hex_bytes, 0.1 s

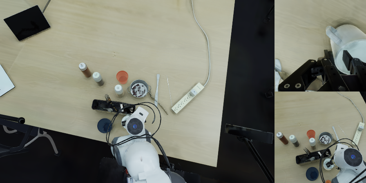R -20 1203 139, -2 98 18, -99 0 -16, 32. Camera 1284, 0 97 26, 100 0 0

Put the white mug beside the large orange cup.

800800800800800800ACF
